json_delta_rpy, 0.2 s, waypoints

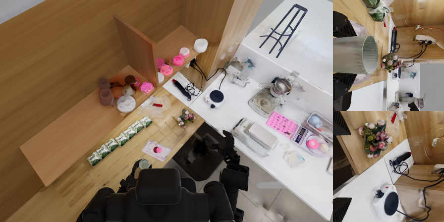R 383 -339 154, 80 23 -56, 28 -96 1, 108. L 220 94 57, 80 -58 -16, -58 -81 1, 59. Camera 64 -39 1214, 41 0 -91, -2 -100 -1

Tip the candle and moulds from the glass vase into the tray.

{"left": {"position": {"x": 0.0, "y": 2.2, "z": -4.9}, "rotation": {"roll": 0.0, "pitch": -0.3, "yaw": 0.2}, "grip": 0.17}}
